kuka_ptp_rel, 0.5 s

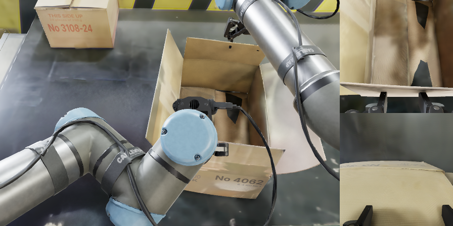R joints -75 -120 -59 -92 91 22, 714 -280 264, 0 -1 -100, -13 -99 1, 87. L joints -133 -82 -115 -48 99 -36, 320 -92 273, 43 -18 -88, -12 -98 14, 44. Camera 3 0 855, 59 -4 -80, -2 -100 3

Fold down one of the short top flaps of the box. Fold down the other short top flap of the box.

R: PTP_REL {A1 0.63, A2 2.89, A3 -6.53, A4 3.64, A5 0.01, A6 0.63}
L: PTP_REL {A1 1.98, A2 -2.96, A3 0.74, A4 2.48, A5 -0.85, A6 1.81}
L: GRIP(44.8)
